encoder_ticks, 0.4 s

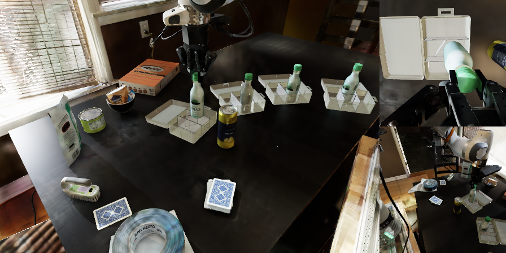R joints -33 24 28 -114 -17 135 -84, 604 -75 216, 1 -2 -100, -100 0 -1, 28. Camera 195 495 546, 49 -63 -60, -80 -60 -3
1669,2315,2368,750,1859,3579,1088,28

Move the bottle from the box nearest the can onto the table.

1672,2248,2419,691,1906,3568,1109,0
